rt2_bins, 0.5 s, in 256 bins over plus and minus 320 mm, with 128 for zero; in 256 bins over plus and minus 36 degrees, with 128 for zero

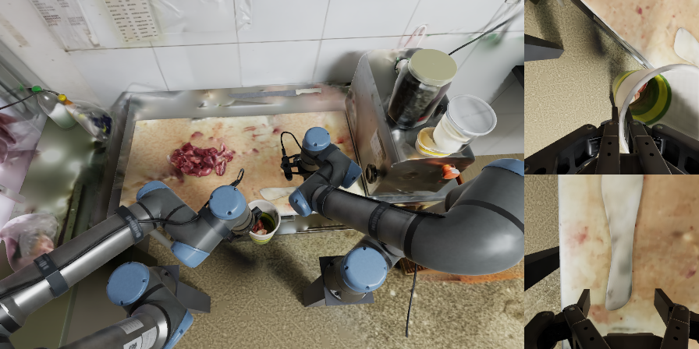R 344 -223 60, 0 -1 -100, 100 9 0, 75. L 144 -5 170, 9 -10 -99, 64 -75 13, 8. Camera -125 -44 1058, 46 -2 -89, -5 -100 -1

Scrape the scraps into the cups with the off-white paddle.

0 128 128 128 128 128 128 36 132 129 129 128 128 128 255
